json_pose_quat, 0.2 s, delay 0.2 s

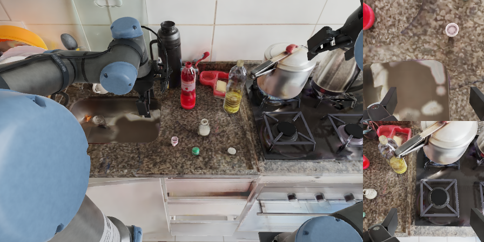R 379 -352 424, 47 2 -88, 1 -100 -2, 87. L 450 125 172, 8 -8 -99, -99 7 -9, 87. Camera -114 1 758, 65 1 -76, 1 -100 -1
{"right": {"position": [0.379, -0.352, 0.424], "rotation": [0.010, -0.971, -0.003, -0.240], "gripper": 0.087}, "left": {"position": [0.450, 0.125, 0.172], "rotation": [0.004, -0.681, 0.730, -0.057], "gripper": 0.087}}

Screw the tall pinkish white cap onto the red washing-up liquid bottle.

{"left": {"position": [0.405, 0.041, 0.090], "rotation": [0.000, -0.499, 0.867, 0.000]}}
